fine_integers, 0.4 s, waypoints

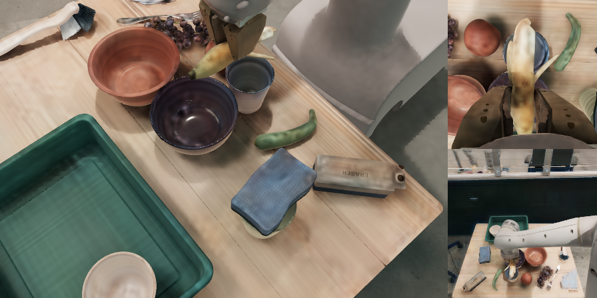R 465 33 161, 0 0 -100, 2 100 0, 29. Camera 731 315 597, -30 -34 -89, -74 67 0
46500,3260,16074,-278,-31391,-64,2907

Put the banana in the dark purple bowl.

53821,1362,13885,-6891,-32610,978,826
